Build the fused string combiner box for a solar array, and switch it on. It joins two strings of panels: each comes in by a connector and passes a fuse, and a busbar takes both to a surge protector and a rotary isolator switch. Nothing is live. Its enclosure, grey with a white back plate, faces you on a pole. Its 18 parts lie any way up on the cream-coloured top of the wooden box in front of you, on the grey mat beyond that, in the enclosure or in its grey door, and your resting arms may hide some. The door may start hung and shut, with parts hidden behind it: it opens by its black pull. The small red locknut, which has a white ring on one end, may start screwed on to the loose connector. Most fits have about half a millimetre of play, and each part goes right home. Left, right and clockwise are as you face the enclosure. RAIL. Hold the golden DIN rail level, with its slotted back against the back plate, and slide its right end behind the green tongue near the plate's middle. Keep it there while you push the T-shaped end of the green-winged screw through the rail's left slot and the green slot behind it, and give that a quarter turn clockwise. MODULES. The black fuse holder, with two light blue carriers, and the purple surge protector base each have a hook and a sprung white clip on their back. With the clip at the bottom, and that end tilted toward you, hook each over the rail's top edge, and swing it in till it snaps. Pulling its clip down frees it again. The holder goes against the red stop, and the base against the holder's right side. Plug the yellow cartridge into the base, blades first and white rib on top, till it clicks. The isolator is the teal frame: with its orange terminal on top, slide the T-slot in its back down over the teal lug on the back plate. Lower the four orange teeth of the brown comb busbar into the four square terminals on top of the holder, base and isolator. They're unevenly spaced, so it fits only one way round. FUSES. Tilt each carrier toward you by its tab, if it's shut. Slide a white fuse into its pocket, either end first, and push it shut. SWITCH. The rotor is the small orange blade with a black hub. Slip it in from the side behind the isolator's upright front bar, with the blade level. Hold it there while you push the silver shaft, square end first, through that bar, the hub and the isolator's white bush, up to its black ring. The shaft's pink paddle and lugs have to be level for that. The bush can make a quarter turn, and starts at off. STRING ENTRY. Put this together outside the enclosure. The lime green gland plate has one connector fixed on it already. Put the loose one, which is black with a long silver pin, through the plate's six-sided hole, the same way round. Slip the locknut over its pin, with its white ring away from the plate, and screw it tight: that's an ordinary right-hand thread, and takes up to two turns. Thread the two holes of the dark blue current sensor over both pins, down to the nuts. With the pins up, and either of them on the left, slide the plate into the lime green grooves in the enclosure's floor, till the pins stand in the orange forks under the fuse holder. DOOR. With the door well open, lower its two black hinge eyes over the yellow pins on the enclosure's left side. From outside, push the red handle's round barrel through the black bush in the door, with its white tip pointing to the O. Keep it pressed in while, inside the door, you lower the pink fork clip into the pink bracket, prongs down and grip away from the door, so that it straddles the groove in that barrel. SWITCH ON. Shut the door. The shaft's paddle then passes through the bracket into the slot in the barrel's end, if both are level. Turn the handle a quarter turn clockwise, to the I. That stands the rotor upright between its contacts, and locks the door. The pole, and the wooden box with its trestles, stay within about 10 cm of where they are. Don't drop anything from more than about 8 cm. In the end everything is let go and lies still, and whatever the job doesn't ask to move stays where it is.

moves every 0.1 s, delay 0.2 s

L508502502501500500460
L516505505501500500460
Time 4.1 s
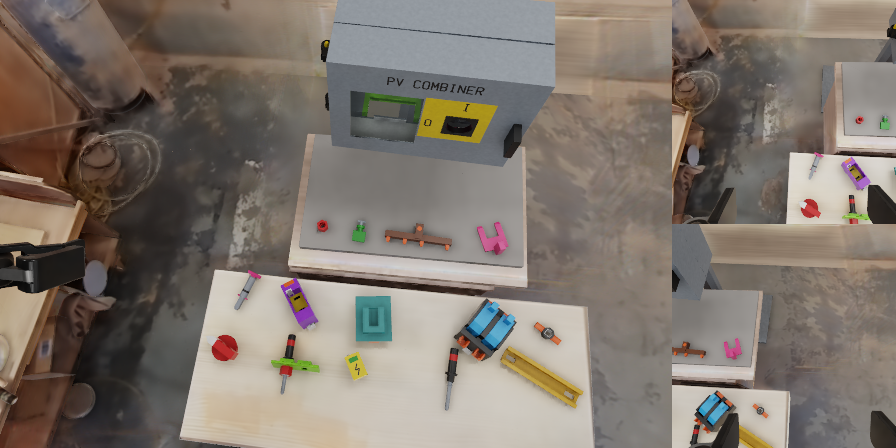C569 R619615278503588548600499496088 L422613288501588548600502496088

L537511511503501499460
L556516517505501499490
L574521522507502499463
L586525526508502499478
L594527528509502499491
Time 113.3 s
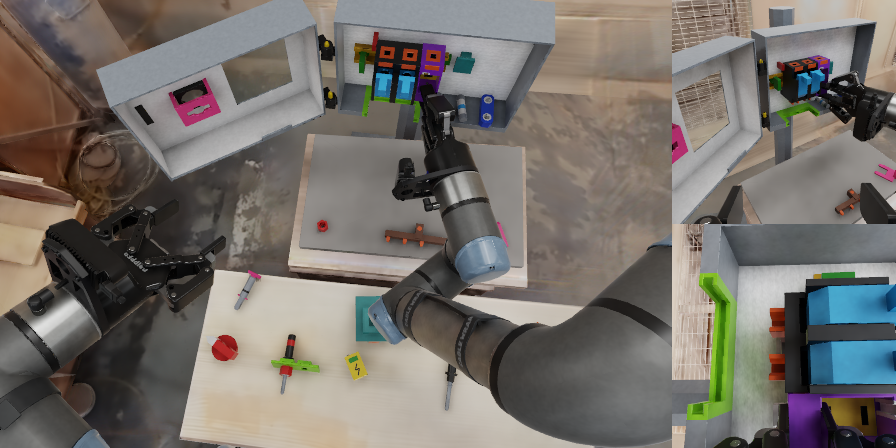C569 R531673376479502598500400502023 L453642306556541572579500439080

R499502502504500499490
R499502502503500500490
R499501502
R500500500
hold
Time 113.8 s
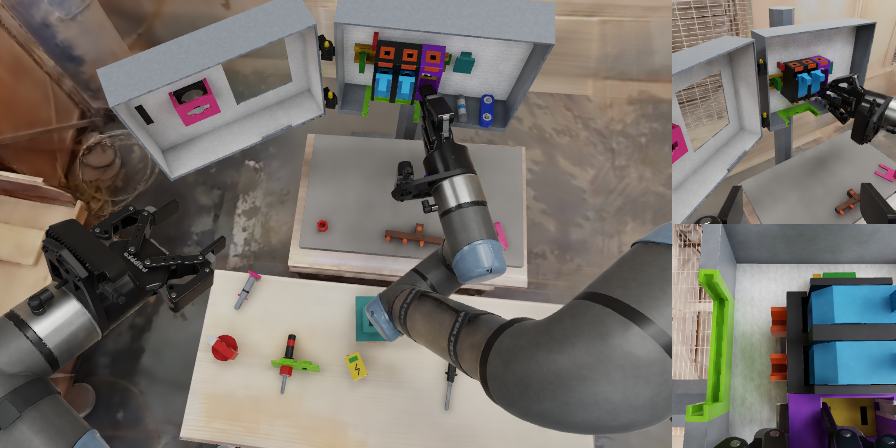C569 R531673377479498598499400497023 L453642306556541572579500439080

hold
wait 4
R500500500500500500514
R500500500500500500507
R500500500500500500507
R500500500500500500507
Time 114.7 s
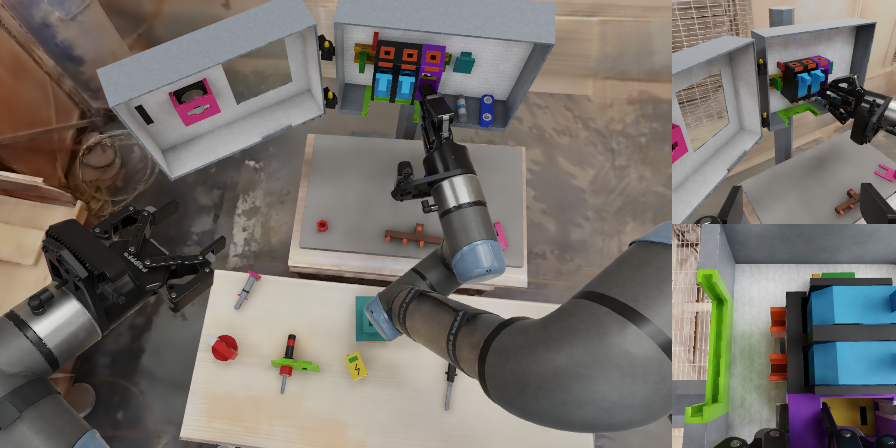C569 R530673377479497598500400497023 L453642306556541572579500439080

R500500500500500500507
hold
hold
hold
R501500494
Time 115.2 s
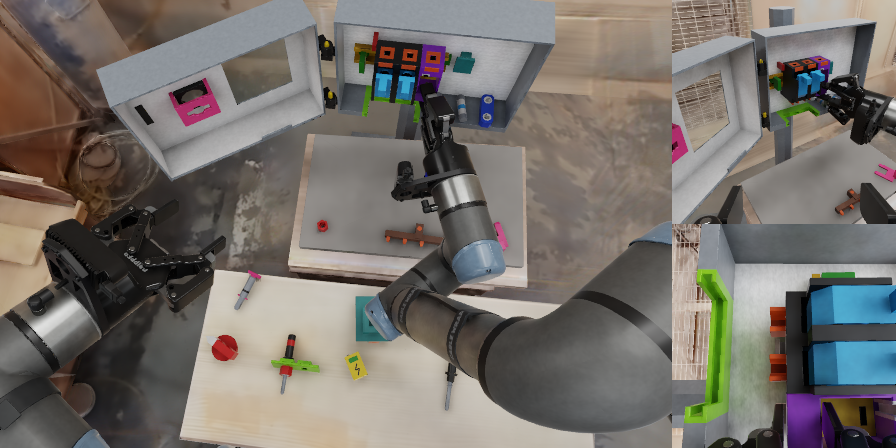C569 R530673377479497598500400497030 L453642306556541572579500439080

R502501489
R505501474
R507500461
R509500449
R510501440499500500500
R502511431490498498500
R494521425481496497500
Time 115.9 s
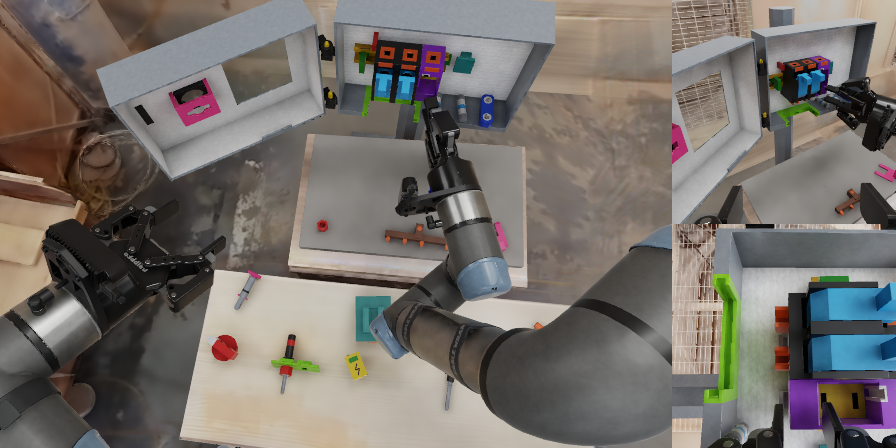C569 R532674369480497598499400497030 L453642306556541572579500439080

R484533419471494495540
R477542415463493494540
R473548412458492492540
R472551410456492492540
R471553408454491491531
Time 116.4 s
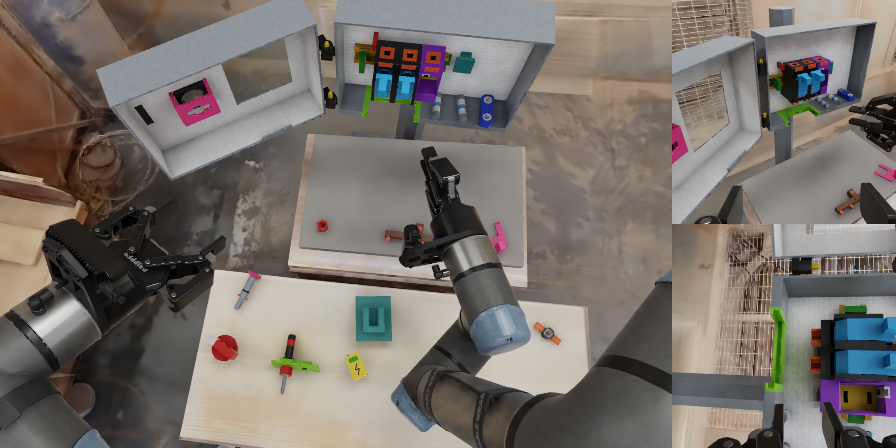C569 R530681347475519595495402518034 L453642306556541572579500439080

R471554407454491491515
R471554407453491491500
R472554406453491491500
R472553406453492492500
R472552406453492492500
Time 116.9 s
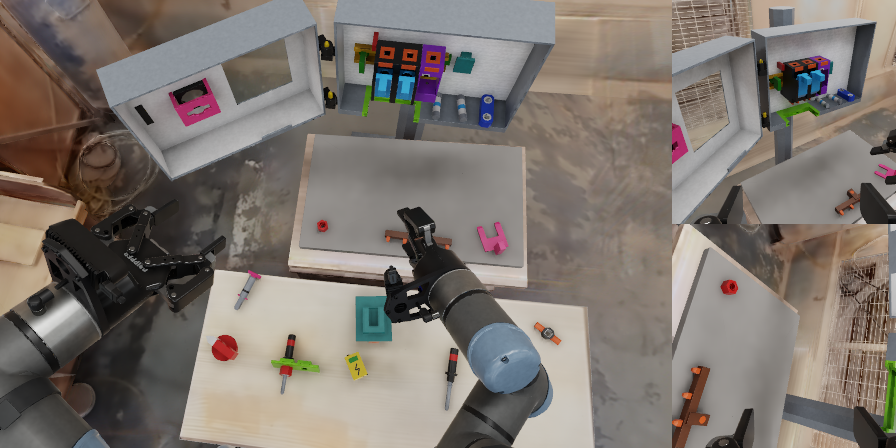C569 R520697320471562573482422560070 L453642306556541572579500439080

R471551405453492492500
R470549406453491492500
R471547409454491492500
R471545411456492492500
R476537426463493493500
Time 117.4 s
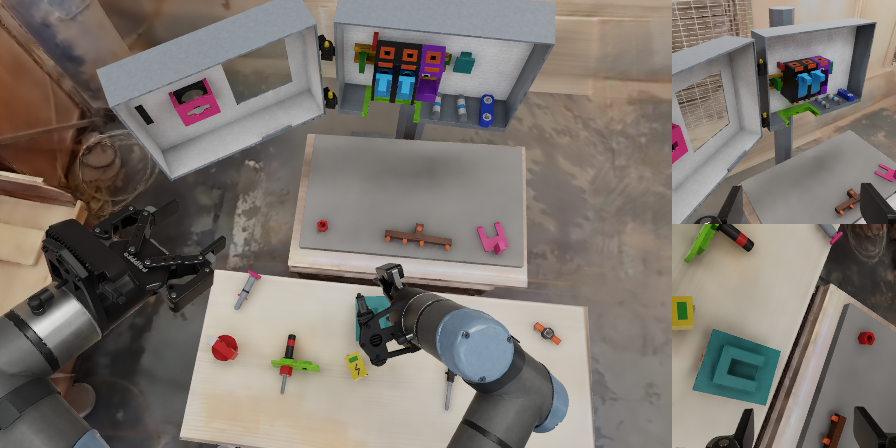C569 R512713292474591532469461587070 L453642306556541572579500439080

R481530441471495494500
R487520461480497496500
R492512476488498498500
R496506487494499499500
R498503493497499500500
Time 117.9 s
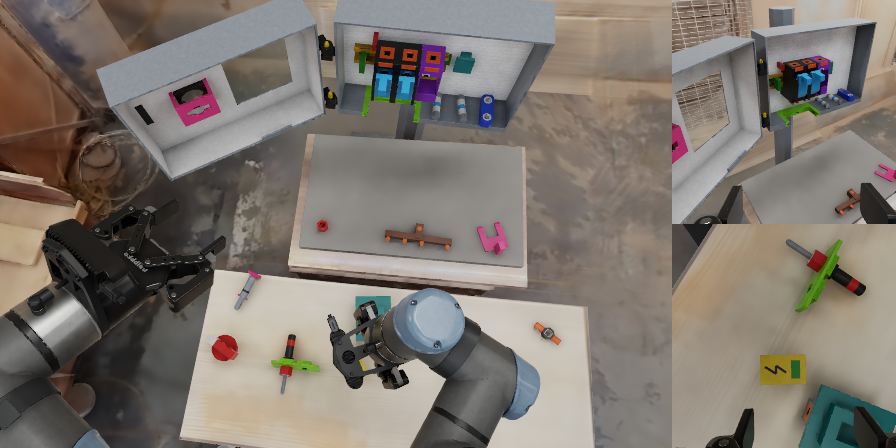C569 R506724272480598496462496592070 L453642306556541572579500439080

R499501496
R499501498
hold
hold
hold
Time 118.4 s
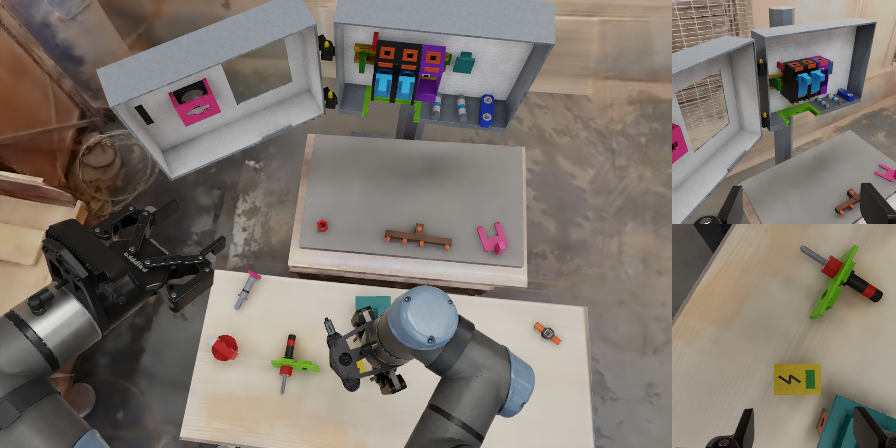C569 R505725269480598492461499592070 L453642306556541572579500439080

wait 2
R499505500
R498511499501501499500
R496522498
R495533497502501499500
R494541496
R493545496
R494542497
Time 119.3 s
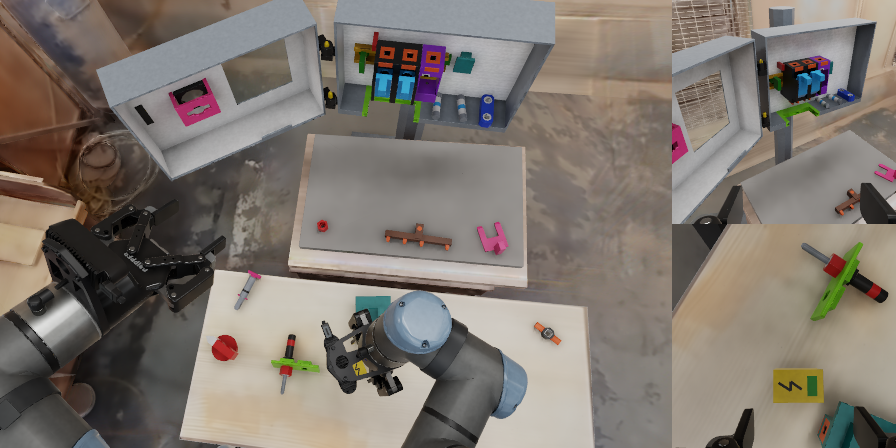C569 R504731269480598493461499592070 L453642306556541572579500439080

R494538497
R496529498
R497521499
R498513500
R499508500
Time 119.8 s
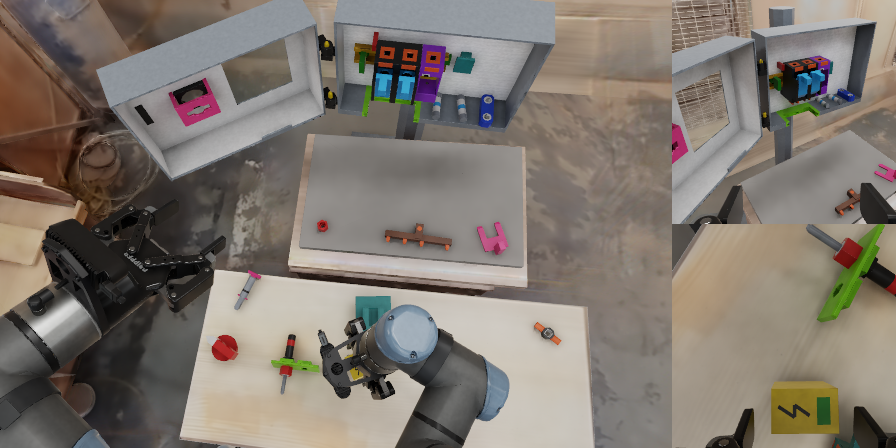C569 R502741268481598494461498592070 L453642306556541572579500439080

R499504500500500500460
R500502500500500500460
R500501500500500500460
hold
R500500500500500500460
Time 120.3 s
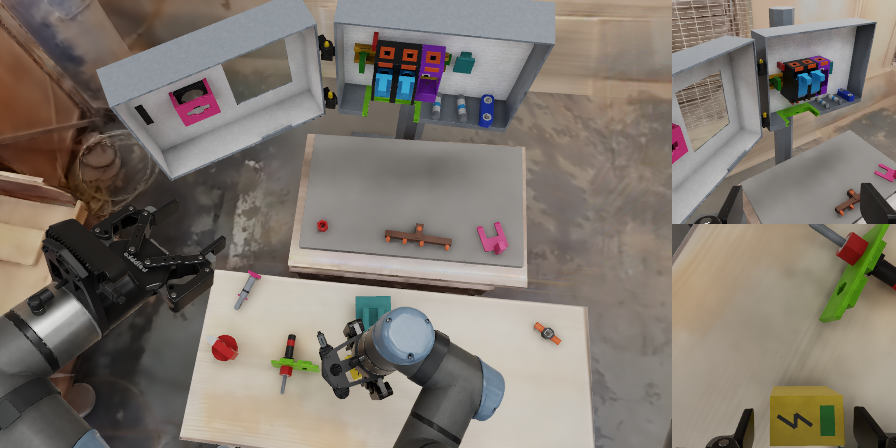C569 R501744268481598494461498592065 L453642306556541572579500439080

R500500500500500500460
R500500500500500500460
R500500500500500500460
R500495500
R500489500
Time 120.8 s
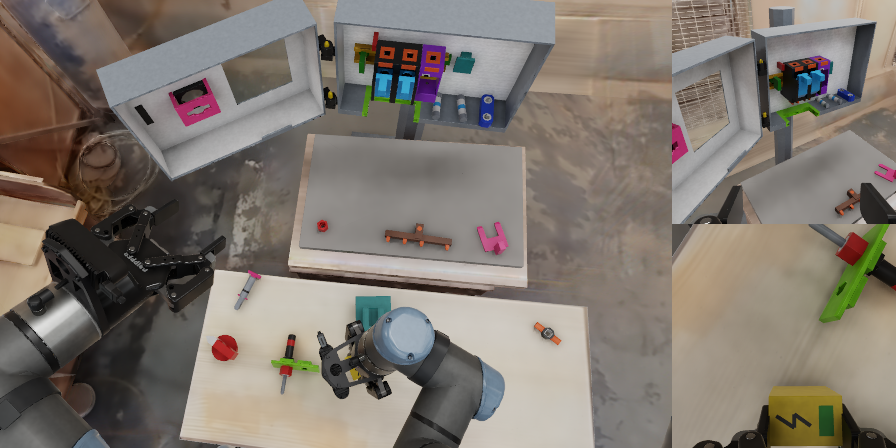C569 R501744268481598494461498592046 L453642306556541572579500439080

R500473500
R500458500
R502446506504501500490
R503437512507502501490
R510433531518505502490
R516432548528507504490
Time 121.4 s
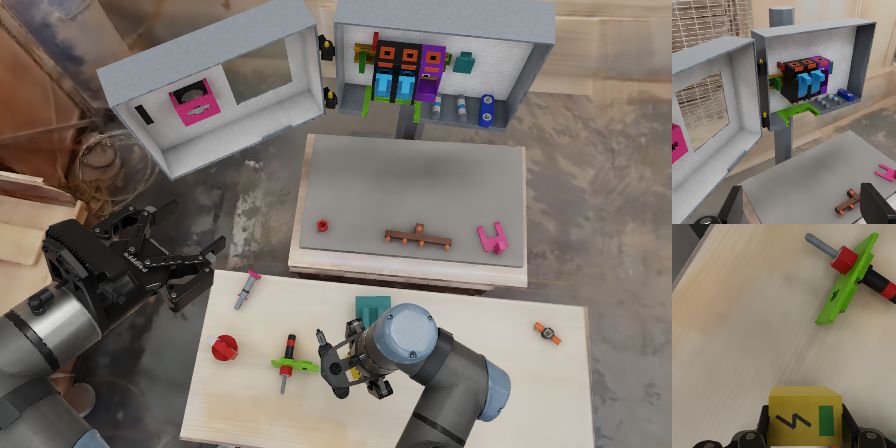C569 R502734268481598495461497592046 L453642306556541572579500439080

R522432563537509505490
R525431574543511506490
R528430580546512506490
R529429583548513507490
R530428584549513507490
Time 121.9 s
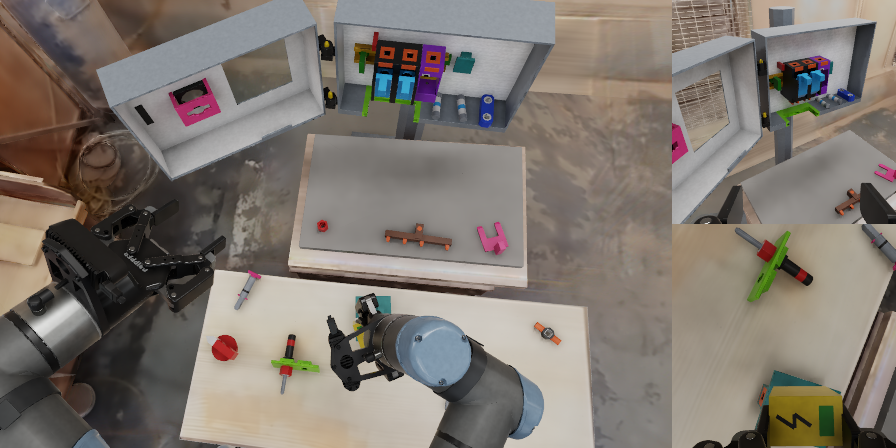C569 R506716283477594524468469590046 L453642306556541572579500439080

R531428584549513507490
R532428583549513507490
R533430582549513506490
R534430581548513506490
R534431580548514506490
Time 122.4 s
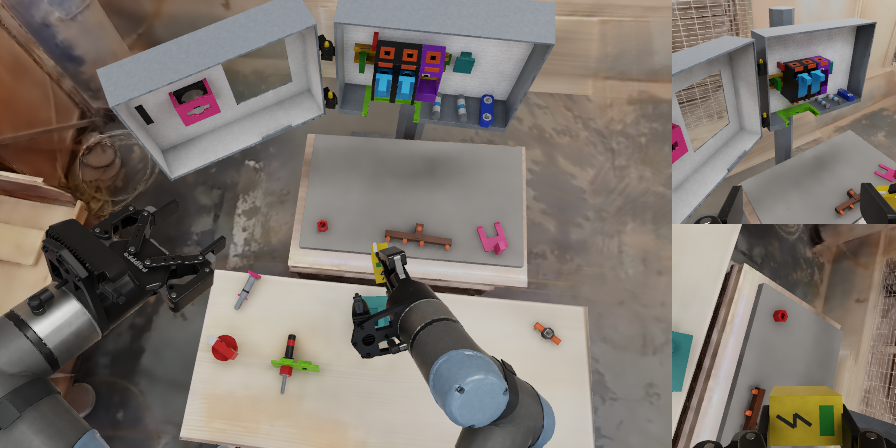C569 R514693311477564573484423562046 L453642306556541572579500439080

R534432578547513506490
R534435577546513506490
R531446569539511505490
R528457562532510504490
R522471551522507503490
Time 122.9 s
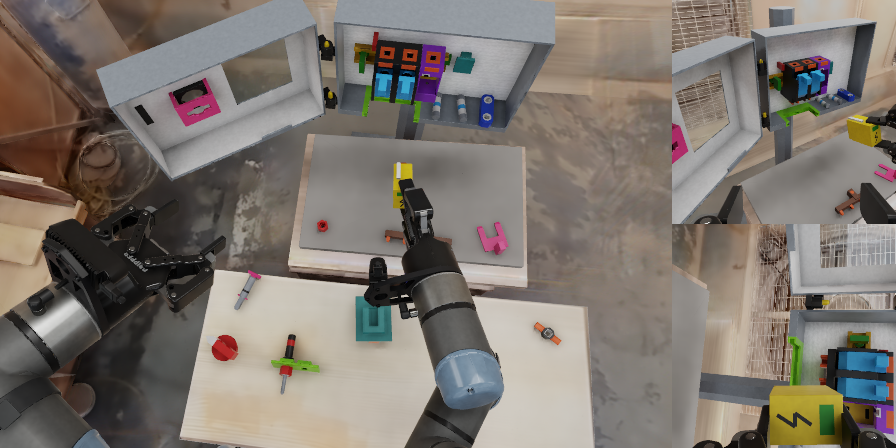C569 R522672336484520597496402520046 L453642306556541572579500439080

R517481543514505502490
R512489536508503501490
R509494531504501501490
R507497528
R506499525
